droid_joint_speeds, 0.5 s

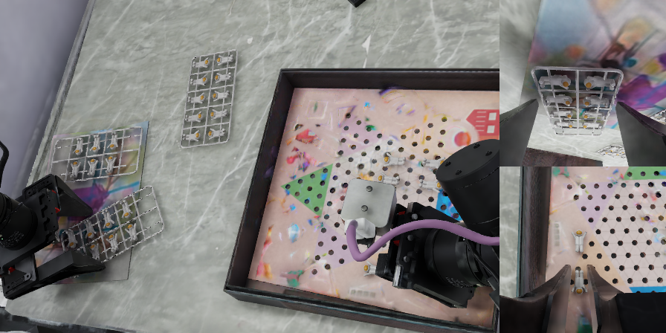R joints 38 87 26 18 -39 -31, 191 -37 33, 5 84 -54, 100 -6 1, 19. L joints 35 84 42 -48 0 -88, 196 399 22, 0 -1 -100, 84 55 -1, 87. Camera 2 -200 718, 36 44 -82, 21 -90 -39

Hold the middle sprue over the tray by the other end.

[0.00, -0.20, 0.05, -0.14, 0.00, 0.01, 0.79, 0.00, -0.17, 0.06, -0.10, 0.01, 0.09, 0.00]
